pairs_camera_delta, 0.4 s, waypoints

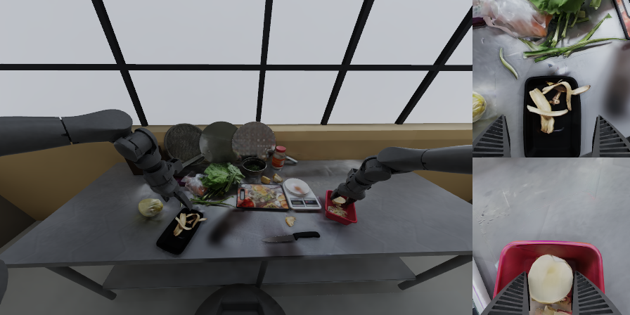R 595 248 764, 17 63 76, 88 25 -40, 62. L -264 210 604, 6 75 66, 94 18 -29, 119. Base. Camera 672, 0 -84 -54

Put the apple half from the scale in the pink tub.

R: position x=+0 y=+2 z=+0 rotation rx=-0.2 ry=+0.0 rz=+0.0 grip=-6 | L: rotation rx=-0.1 ry=+0.0 rz=-0.1 | base forward=+0 left=+0 turn_left=+0.0
